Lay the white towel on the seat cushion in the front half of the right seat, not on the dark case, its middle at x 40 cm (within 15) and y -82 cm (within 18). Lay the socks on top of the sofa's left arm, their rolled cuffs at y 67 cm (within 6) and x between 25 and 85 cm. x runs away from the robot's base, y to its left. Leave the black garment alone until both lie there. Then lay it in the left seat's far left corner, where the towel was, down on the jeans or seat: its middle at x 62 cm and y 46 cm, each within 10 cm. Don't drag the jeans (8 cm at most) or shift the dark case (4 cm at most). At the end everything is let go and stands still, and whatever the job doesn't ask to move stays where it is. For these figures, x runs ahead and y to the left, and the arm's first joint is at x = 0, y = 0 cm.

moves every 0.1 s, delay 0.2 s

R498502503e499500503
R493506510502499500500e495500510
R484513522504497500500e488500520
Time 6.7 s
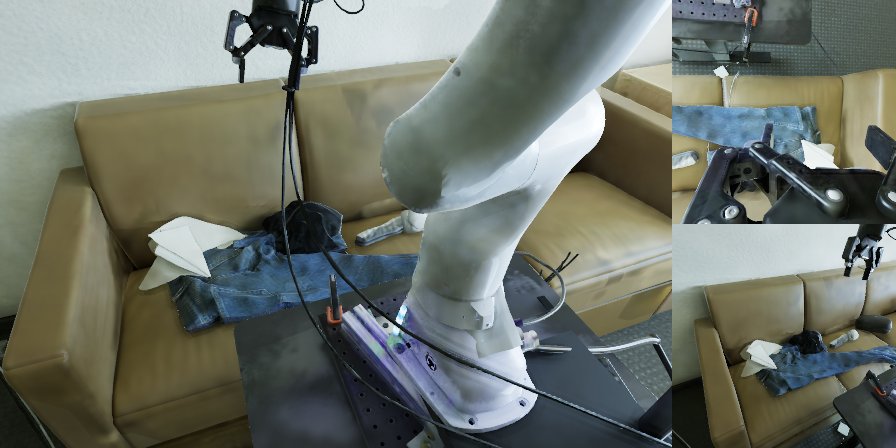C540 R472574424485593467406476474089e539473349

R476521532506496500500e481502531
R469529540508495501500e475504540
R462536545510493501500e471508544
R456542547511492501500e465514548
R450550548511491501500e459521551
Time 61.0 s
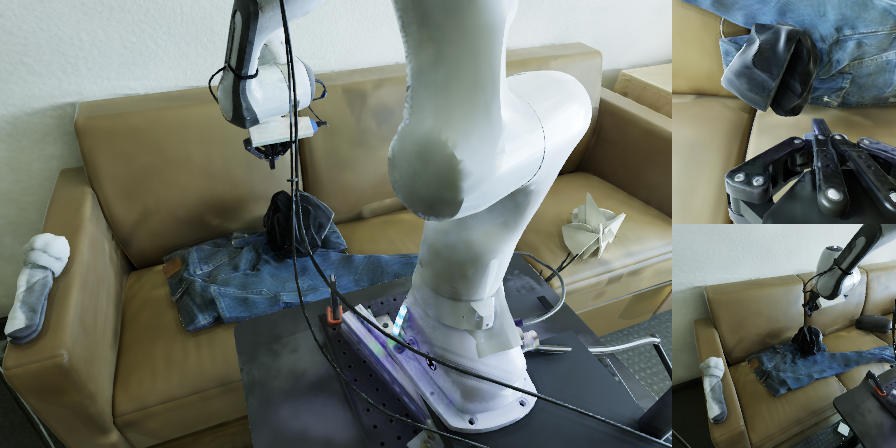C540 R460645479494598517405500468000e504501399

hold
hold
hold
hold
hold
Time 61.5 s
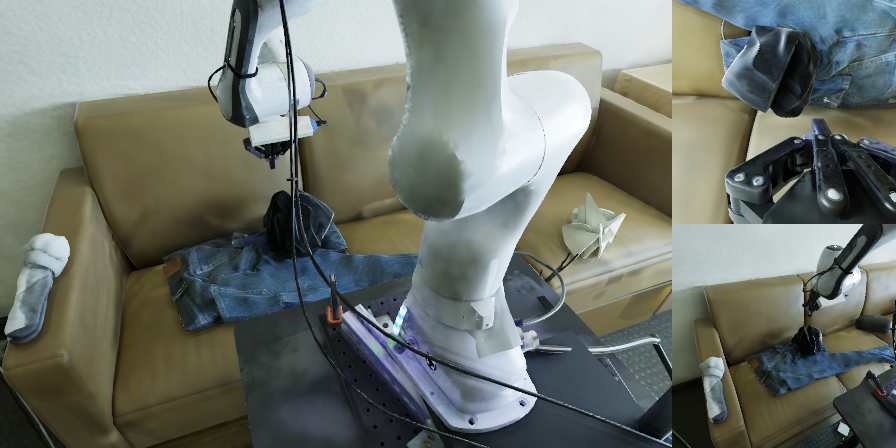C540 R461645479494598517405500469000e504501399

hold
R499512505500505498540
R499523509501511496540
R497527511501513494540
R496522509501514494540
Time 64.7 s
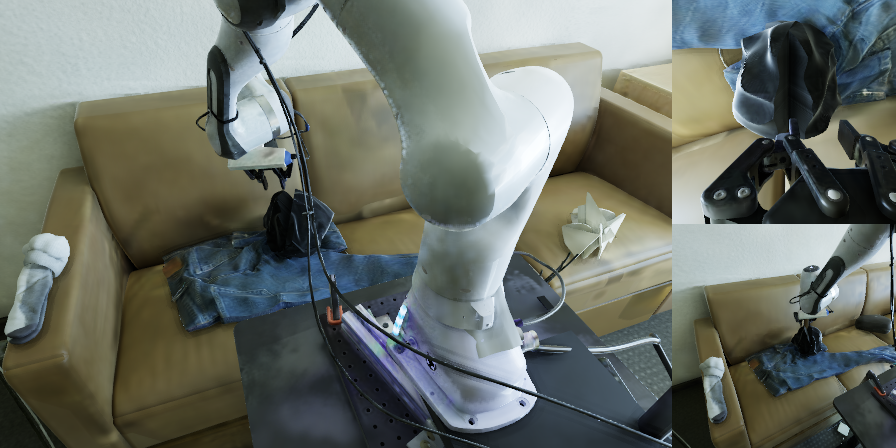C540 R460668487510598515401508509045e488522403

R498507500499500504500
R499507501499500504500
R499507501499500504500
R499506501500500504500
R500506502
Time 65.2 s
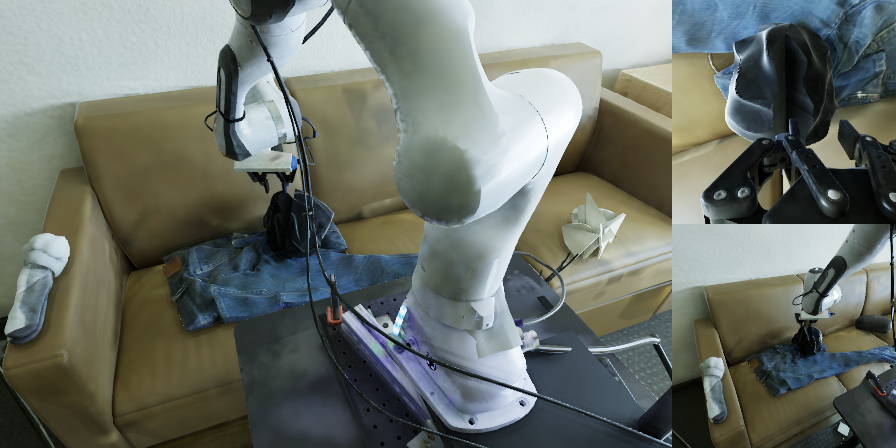C540 R460671487503599513400502509045e491523406

R498507500
R498507501
R498507502
R499507502
R499506502
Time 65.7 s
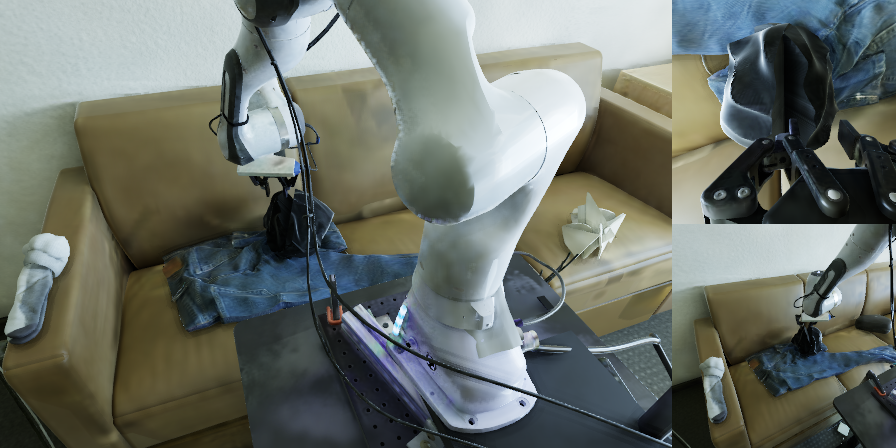C540 R460674487501599514400500509045e492525408

R499506503
R498507503
R498506502
R498507502
R499507502
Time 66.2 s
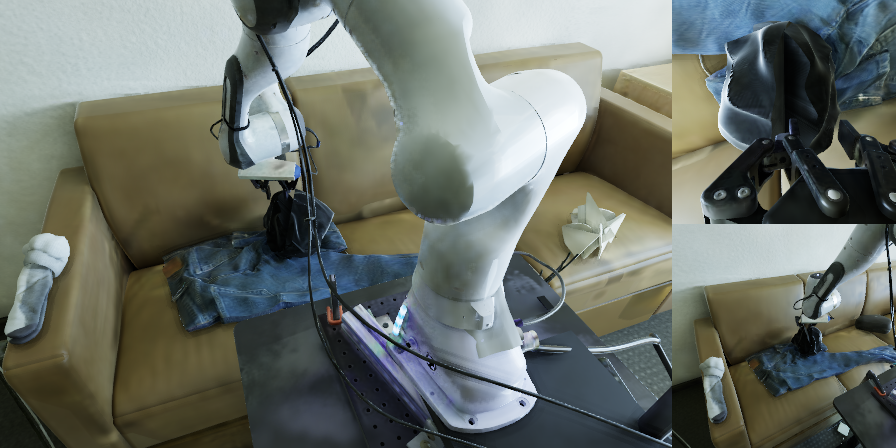C540 R461677487502599514400500509045e492528409

R499507502
R499507502
R498506502
R498506502
R498507502
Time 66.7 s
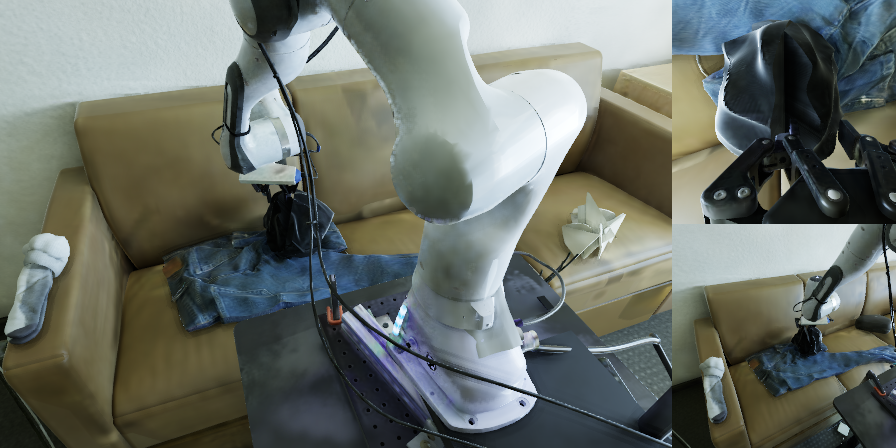C540 R461680488502599514400500509045e491531410

R499507502
R499506502
R499504502500500500460
R498502502500500500460
R498502501500500500460
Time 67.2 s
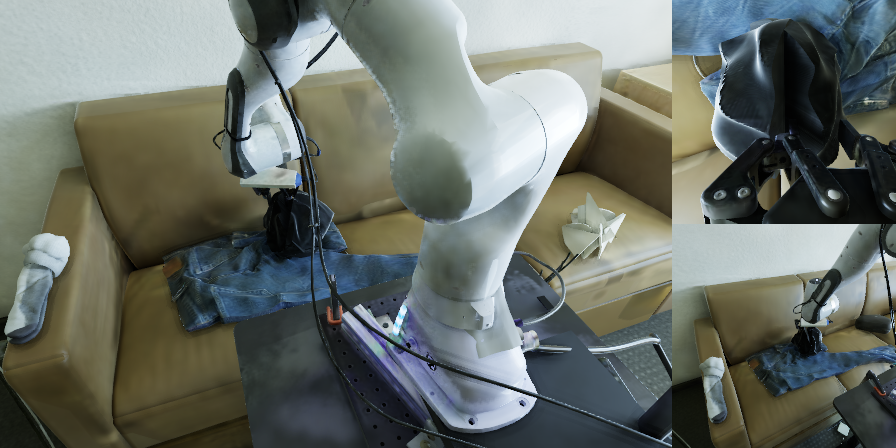C540 R461683488502599514400500509042e491533411

R499502501500500500468
R499502501500500500473
R499502501500501500473
R500502501500501500473
hold
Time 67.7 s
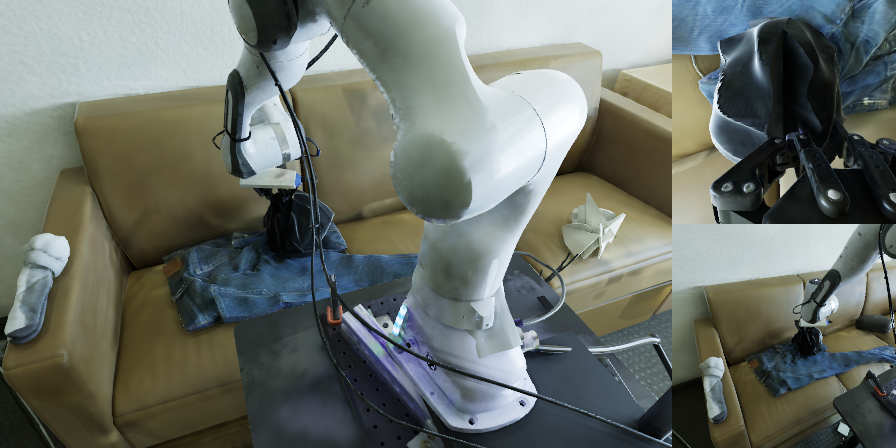C540 R460683488502599514400500509028e491533411

hold
hold
R500494500
R500487499
R501487499
R501492498
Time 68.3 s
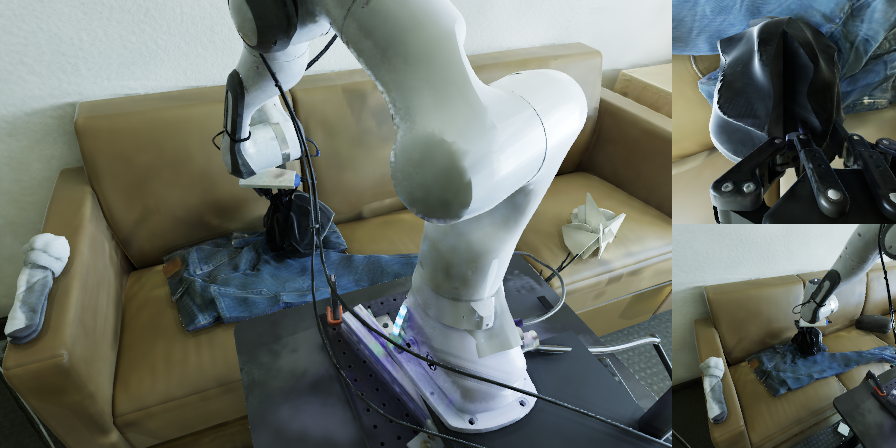C540 R460682489502599514400500509026e491533411

R500498499500499500478
R500499500500499500478
R500498500500499500478
hold
hold
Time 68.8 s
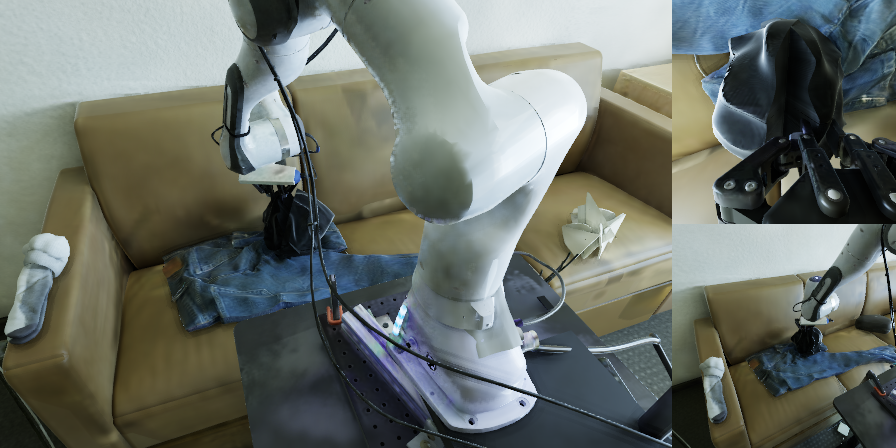C540 R460680488502599514400500509022e491531410

hold
hold
hold
hold
hold
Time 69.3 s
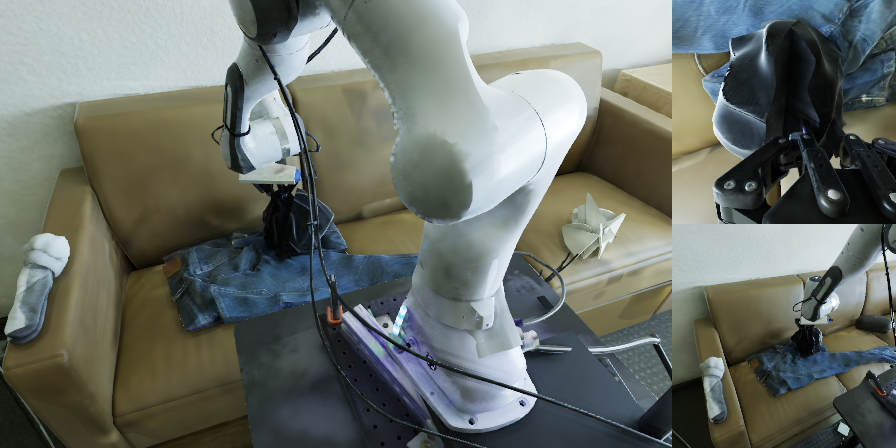C540 R460680488502599514400500509022e491530410

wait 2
R500495499
R500490498
R501486497
R502485496
R502484495
R502482495
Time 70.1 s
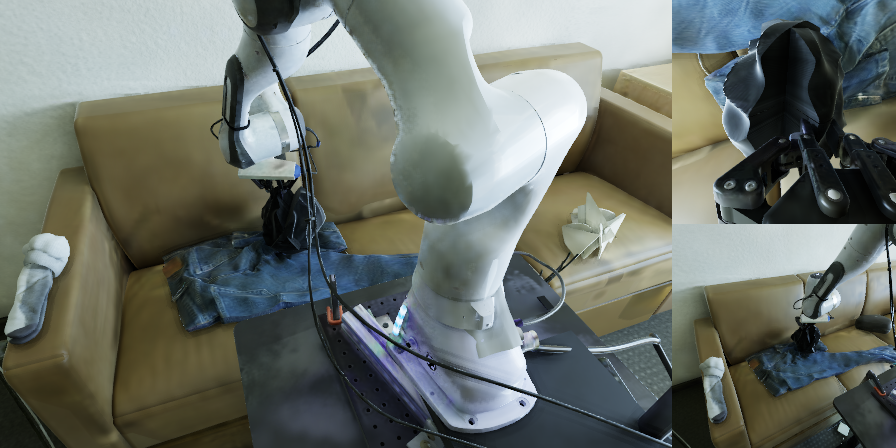C540 R461675488501599514400500509022e492526409

R502480494
R503479494
R503479493
R501478493
R499481494
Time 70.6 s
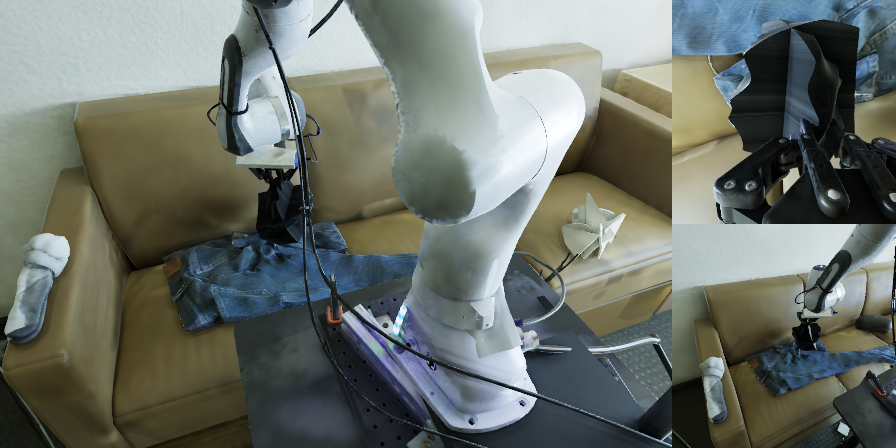C540 R461665485501599514400500508022e494518405

R499484495
R500493497
hold
hold
hold
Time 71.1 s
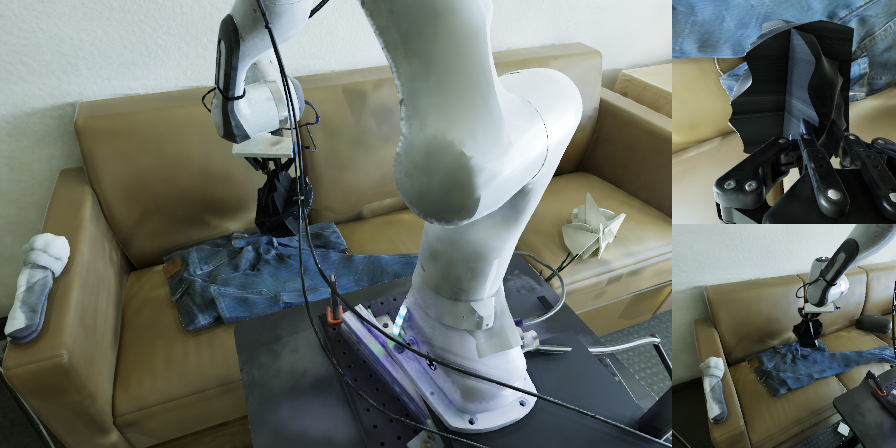C540 R461658482501599513400500508021e495512402

hold
hold
hold
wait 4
R487497494
R473495488500499501490
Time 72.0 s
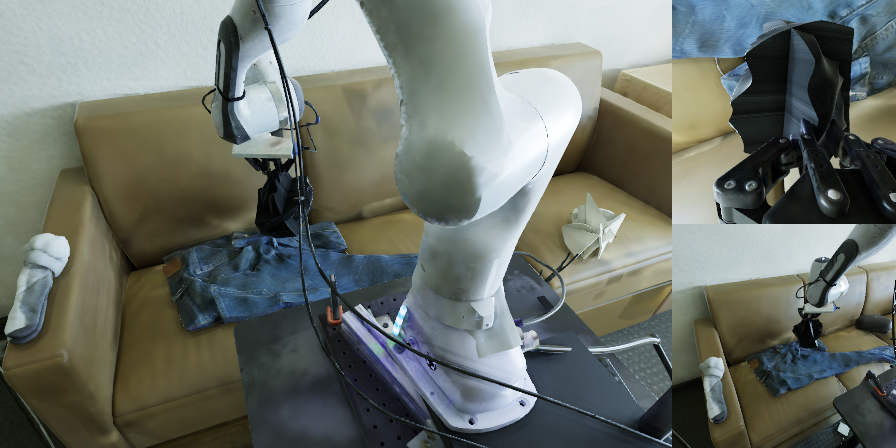C540 R461659483502599514400500509021e494512401

R465493484
R468494485499498501490
R471495488500497501490
R469496487500498502490
R468497485500498502490
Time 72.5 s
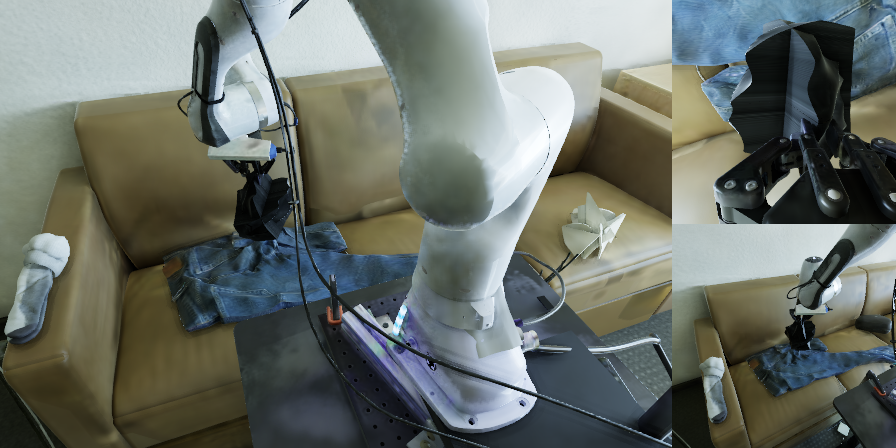C540 R445656477499599514400498505021e489512397

R467498486499497502490
R468499488499497501490
R468500488500497501490
R467501487500497502490
R467501488500497502490
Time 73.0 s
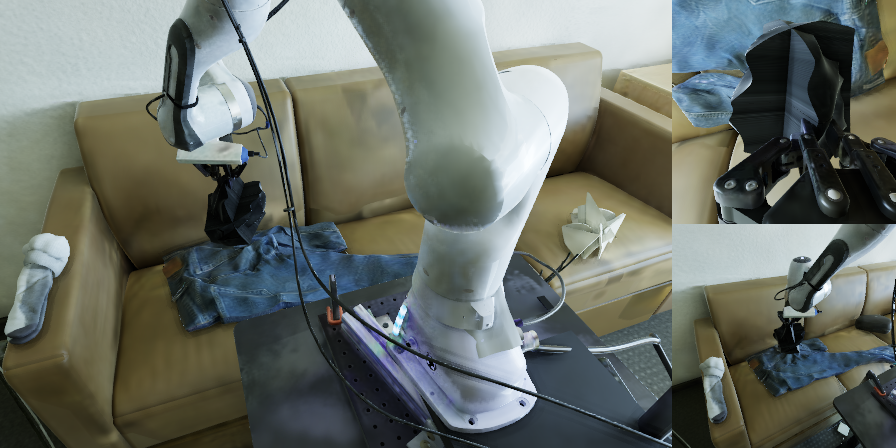C540 R428655470496599514400495500021e485514394

R467503490500497502490
R467505489500497501490
R467507487500498502490
R468509489500498502490
R470512491499497502490
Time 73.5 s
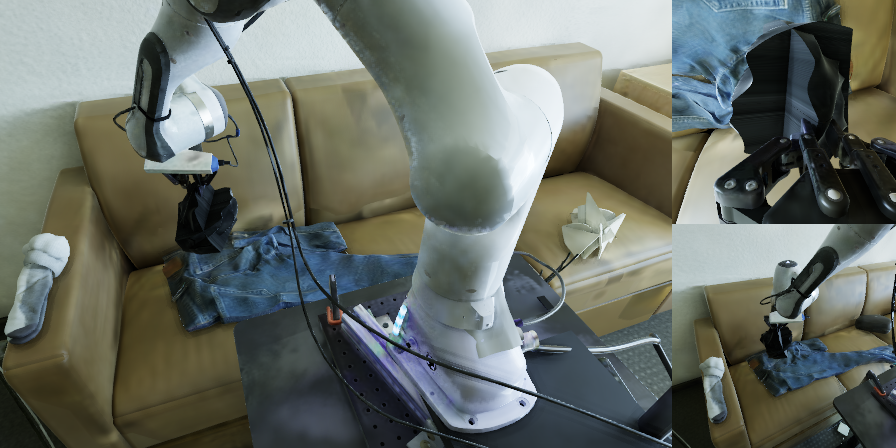C540 R410657463491599515400492495021e480520391

R470514491
R470516491500498501490
R470517490
R474518492500498501490
R484512497
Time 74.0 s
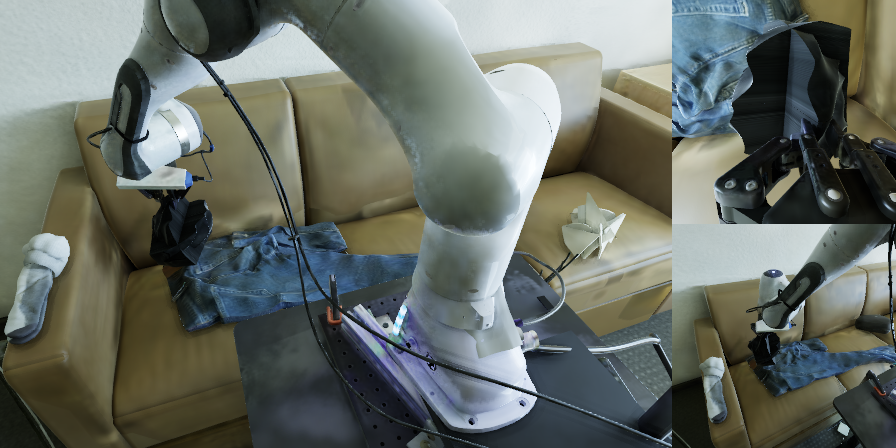C540 R394664458488598514401489490021e474530390

R489509499
R489509497
R487511496
R489510497
R493506499
